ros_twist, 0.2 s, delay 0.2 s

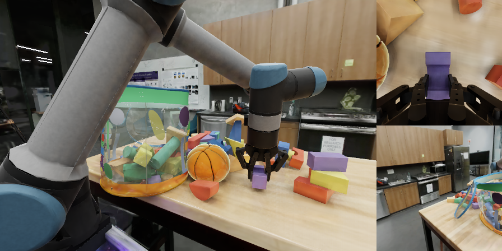R 425 289 40, -4 21 -98, 99 17 0, 29. Camera 455 -234 284, -42 89 -19, 90 43 -2

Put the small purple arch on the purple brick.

twist: {linear: {x: 0.123, y: 0.015, z: 0.148}, angular: {x: 0.00, y: 0.00, z: 0.00}}
gripper: {position: 0.000}
